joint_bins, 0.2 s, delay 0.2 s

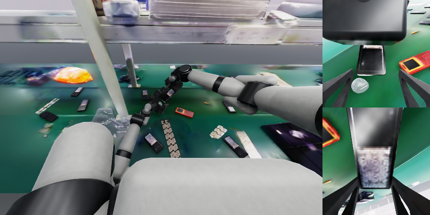R joints -56 13 -55 -72 -53 3 -73, 655 -31 134, 38 -12 -92, 68 71 19, 52. L joints 13 17 -10 -119 -8 17 -34, 577 44 95, 72 -64 -25, -69 -70 -17, 80. Torso joints 600. Base. Camera 65 59 566, 69 0 -72, 0 -100 1

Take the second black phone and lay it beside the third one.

128 129 126 125 129 130 127 95 126 127 127 130 127 128 128 231 128 128 128 128
